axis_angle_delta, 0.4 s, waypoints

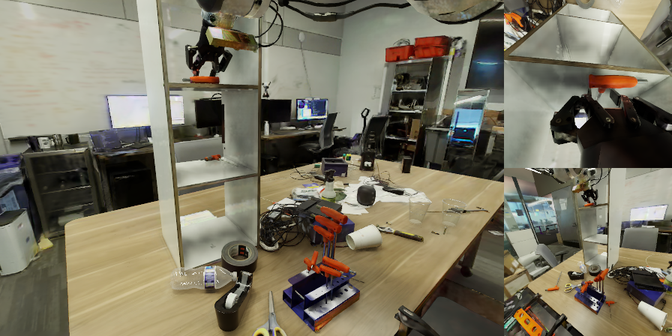R 817 71 632, 57 1 -82, -2 100 0, 45. Camera 66 412 573, 79 -55 -27, -57 -82 0

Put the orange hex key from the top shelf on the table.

position: -0.7 0.1 0.0; rotation: 0.02 0.28 -0.96 0.9; gripper: 4.5
